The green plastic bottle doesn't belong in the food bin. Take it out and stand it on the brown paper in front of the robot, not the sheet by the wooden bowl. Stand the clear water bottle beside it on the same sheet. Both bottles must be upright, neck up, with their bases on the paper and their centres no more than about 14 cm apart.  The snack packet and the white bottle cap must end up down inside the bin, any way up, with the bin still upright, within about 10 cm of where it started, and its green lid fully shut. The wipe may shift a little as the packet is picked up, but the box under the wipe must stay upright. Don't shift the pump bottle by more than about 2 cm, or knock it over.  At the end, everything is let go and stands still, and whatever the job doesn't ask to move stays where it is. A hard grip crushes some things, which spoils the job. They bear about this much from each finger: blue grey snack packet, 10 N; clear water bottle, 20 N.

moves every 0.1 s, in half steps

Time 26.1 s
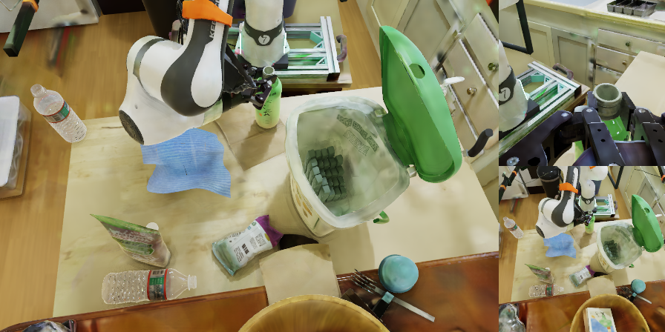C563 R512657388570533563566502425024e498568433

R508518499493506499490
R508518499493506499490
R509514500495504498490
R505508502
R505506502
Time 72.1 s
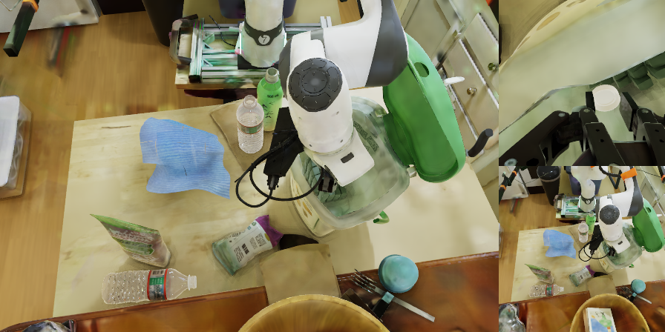C563 R547674332528596508525484595028e512565436

R520530506496498495490
R520528506496498495490
R518526507496498495490
R518524507496498495490
R518522507496498495490
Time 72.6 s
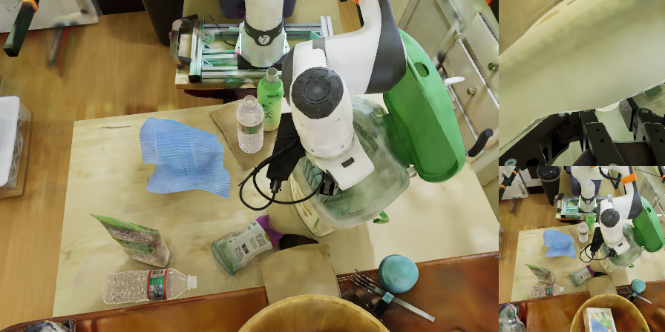C563 R548679332528596508525485596028e512566435

R518522507496498495490
R517520508498498495490
R515514509498498495490
R514510507498498495490
R513504505496498495490
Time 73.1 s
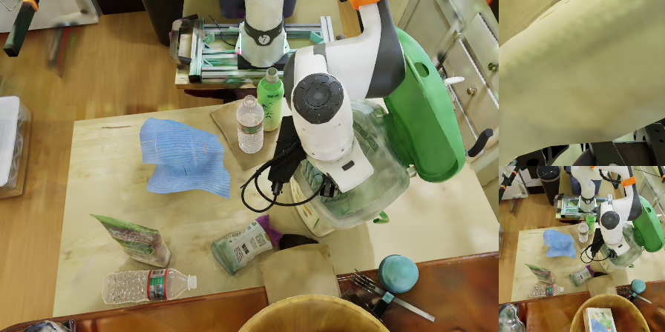C563 R549682333528596508525484595028e512566434

R513502505496498495490
R513502505496498495490
R511502506496498495490
R510502507496498495490
R505500507
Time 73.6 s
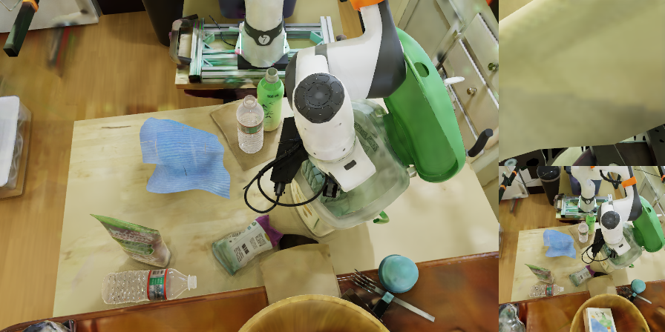C563 R551683333529595507524486596028e512566434

R501496506
R498494505
R497492503
R497492503
R497494503
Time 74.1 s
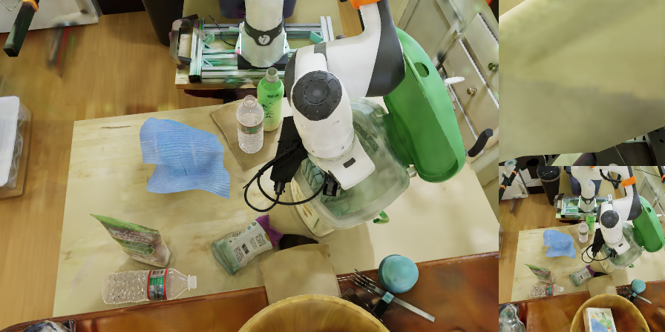C563 R551682333530595506524486596028e512566434

hold
hold
hold
hold
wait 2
R502502499502500499514
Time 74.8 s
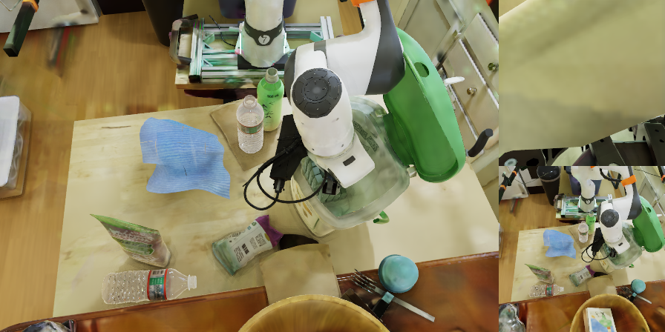C563 R550682333530595506524486596028e512566435

R502502499502500499512
R502502499502500499512
R501502497502500499505
hold
hold
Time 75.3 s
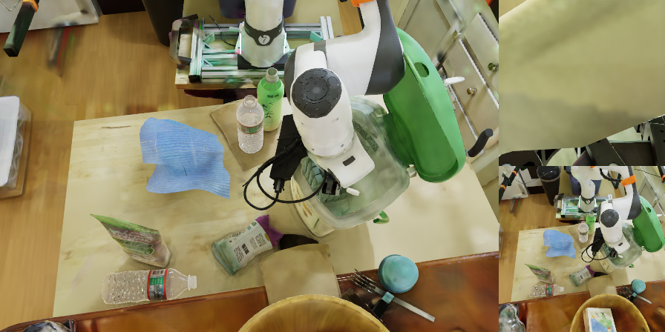C563 R550682333530595506524486596040e512566435

hold
hold
hold
hold
hold
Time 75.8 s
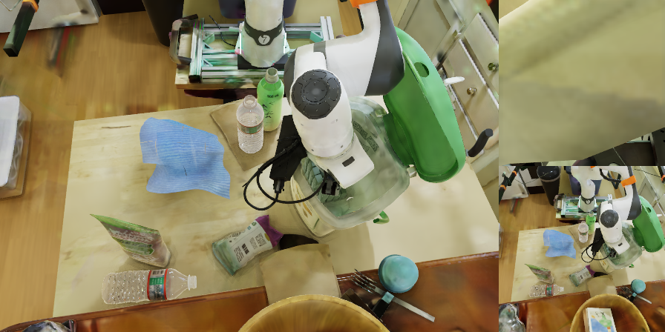C563 R550682334530595506524486596040e512566435

hold
R501496497
R501496497
hold
hold
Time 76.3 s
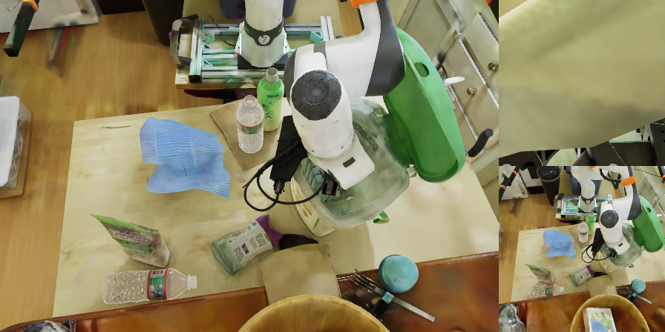C563 R551682333531595507524486596040e512566435

hold
R493484499
R488464499
R476428495
R467398495
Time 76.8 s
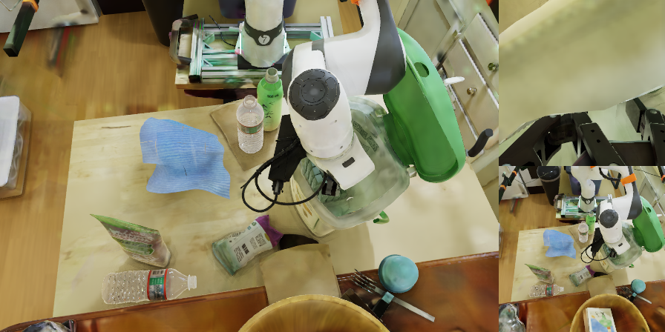C563 R550677332531595508524484596040e512565435

R457370497497504503500
R451354498498506505500
R454370501498520510500
R460392503499532513500
R462424504501544517500
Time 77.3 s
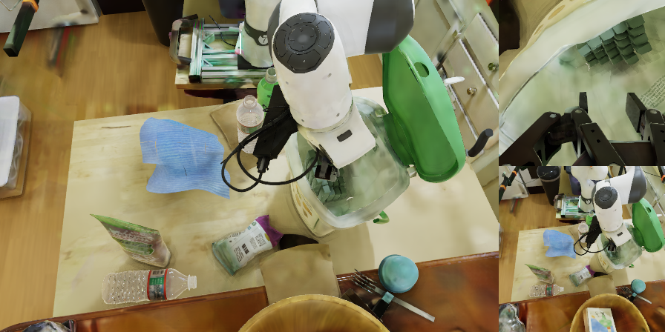C563 R543655330531595504532486594040e511562443

R461446506504550518500
R455462502504556520500
R450470500507558521500
R446478496507558521500
R442484493507558521500
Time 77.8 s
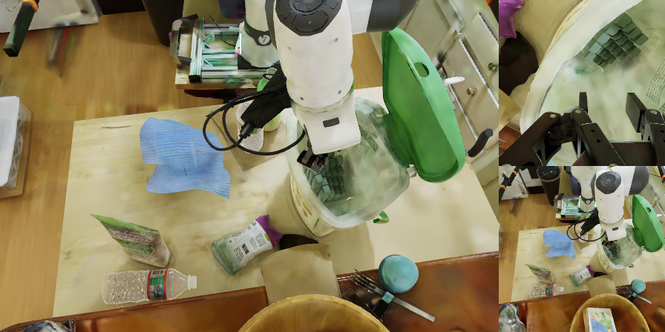C563 R537648328524597499561486578040e511561447

R441488491509558520500
R438492488508558518500
R437496486510560517500
R435502483510560517500
R436508480512558517500
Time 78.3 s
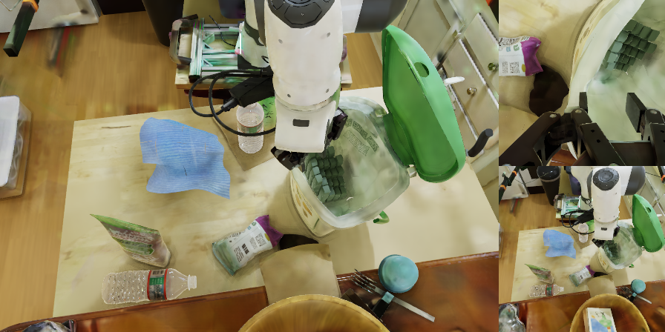C563 R528647326516599498585487552040e511561446

R437514476513558514500
R438518473513558514540
R437520471515558513540
R439522470515558513540
R439522470514558511532
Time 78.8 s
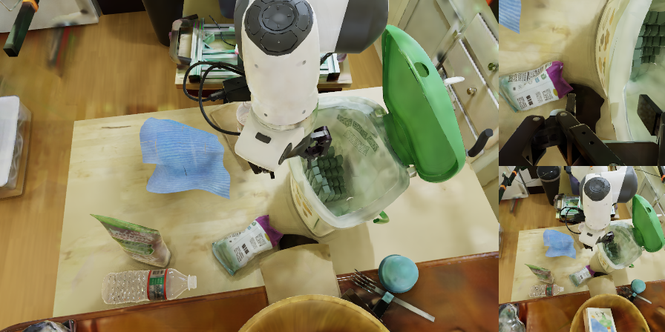C563 R518651322512599502597487519066e509563440

R441524469514558511523
R441526469516558511514
R443530471516558511500
R444534468516558511500
R446538467515558509500
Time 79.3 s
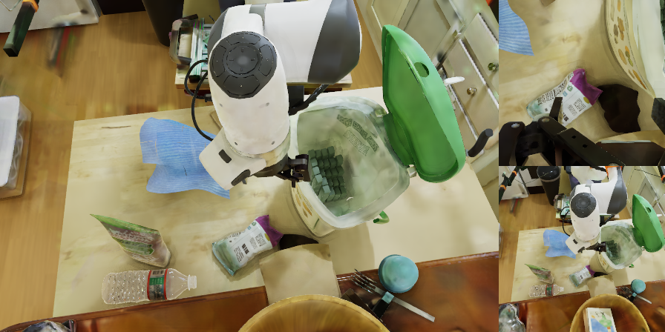C563 R509656318513599507598489484085e506567432

R446542467517558508500
R448544466516558506500
R451546465516558506500
R459552461517558503500
R466554458516558502500
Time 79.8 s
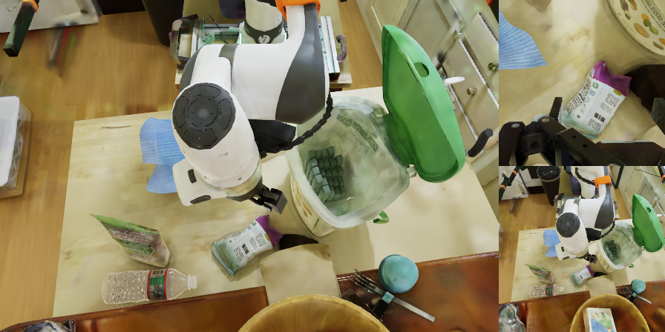C563 R500665313514598512587493451085e503574422

R473562453515560500500
R475566450516560497500
R483574446516558497500
R487574447514552496500
R492562453511542500500
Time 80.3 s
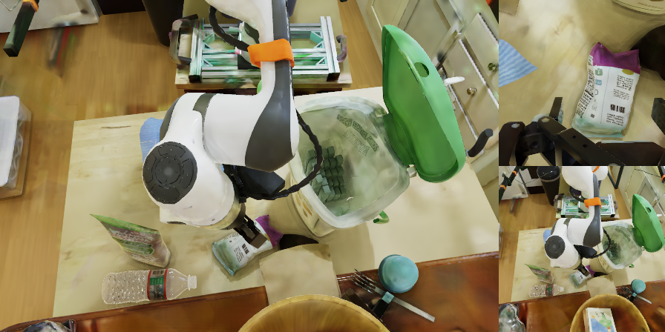C563 R497679306522596515567496426085e499583412

R496552460509534500500
R499542468507526501500
R501534473505522502500
R499530478503518503500
R498524481503516503500
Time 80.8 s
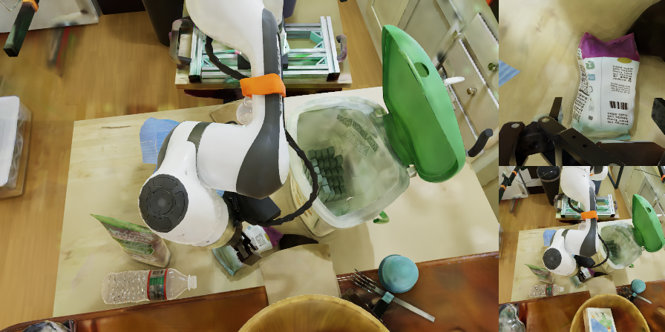C563 R497687303526595516557498418085e498590406

R499518483502514504500
R500516485501512502500
R499516487499510503500
R499518487500510504500
R499520487500510504500
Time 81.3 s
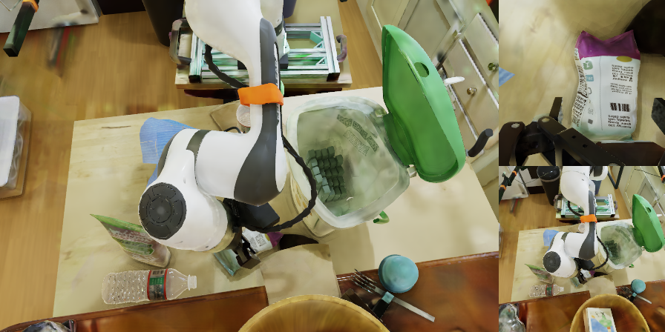C563 R497690302527595517555499416085e498592405

R498516486498508505500
R498510486498508505500
R498506486498508505500
R498502486496508506500
R498502486496508506500
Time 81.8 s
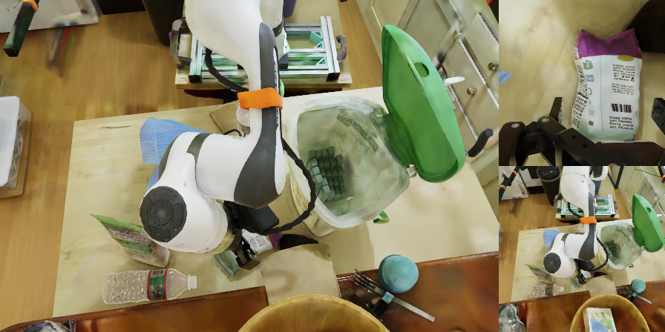C563 R497692302527595517554499416085e498593404

R499502487498506505500
R499502492498506505500
R499502494
hold
hold
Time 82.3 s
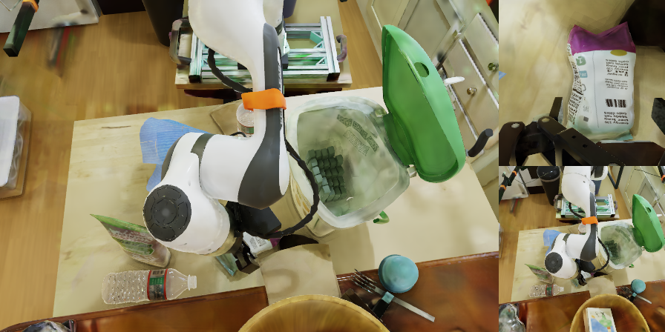C563 R497692300526596515551500414085e498593404

hold
hold
hold
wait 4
R502514505
R506530508
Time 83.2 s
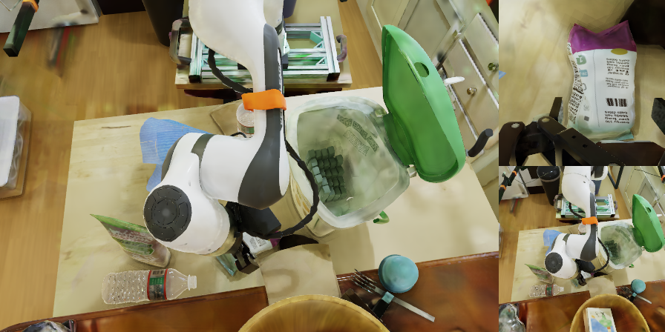C563 R497692300525596515551500414085e498593404

R507542510
R509548509
R510548509
R510544507
R510532507
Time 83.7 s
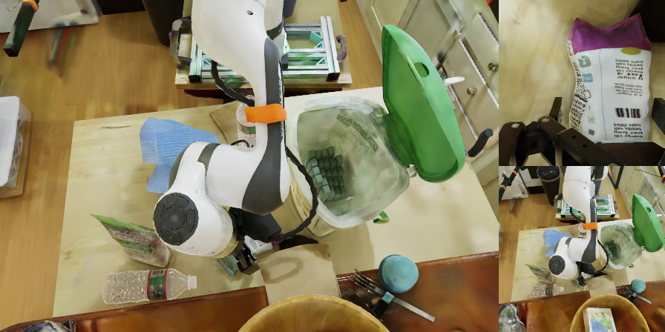C563 R497701301525596515550501414085e499595403

R509526505
R509522505
R509520505
R509518505
R511518504
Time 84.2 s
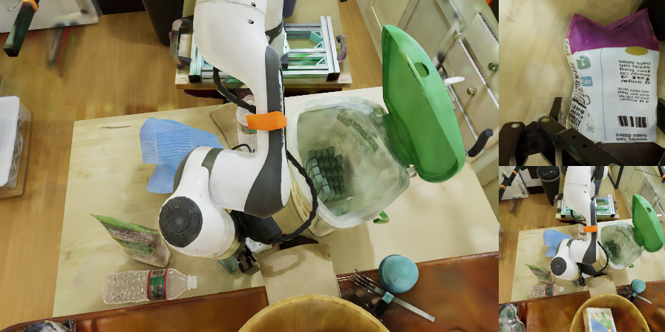C563 R498705302525596515550501414085e499596402

R510518502
R510518502498496496500
R508514503498496496500
R508508503498496496500
R508502503498494496500
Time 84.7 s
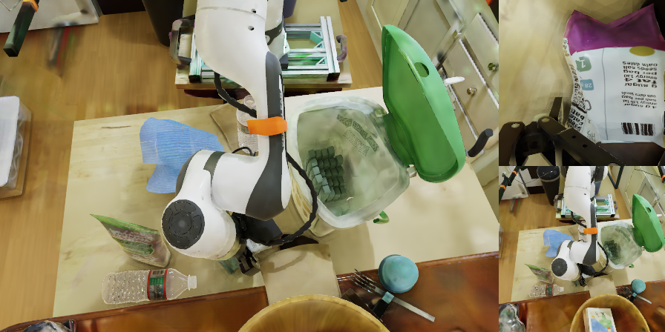C563 R498708302525596515550501413085e499597401

R507500501498494496500
R507498501498494496500
R507498501
R505498502
hold
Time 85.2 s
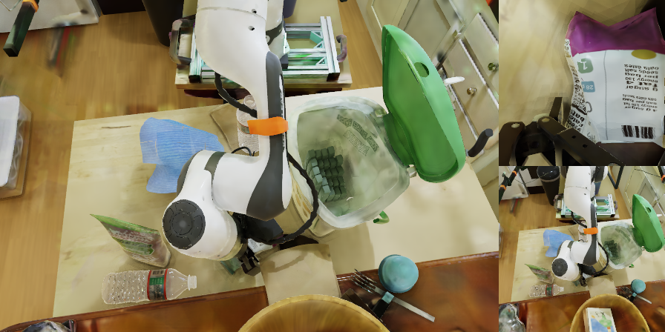C563 R499708302525596515552500415085e499597401

hold
hold
hold
hold
hold
hold
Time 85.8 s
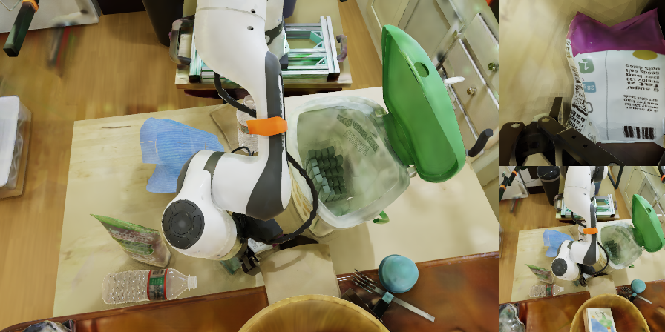C563 R499708302526595515552500415085e499597401

hold
hold
hold
R501498502500500500494
R501498502500500500494
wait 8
R496486502
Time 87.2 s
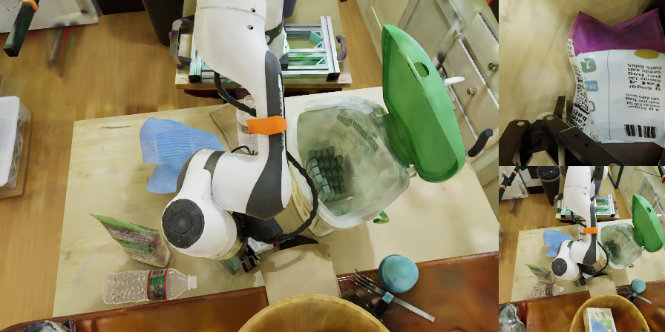C563 R499708302526595515552500415079e499596402

R492474501
R488452508
R482432514
R481424522
R481422526
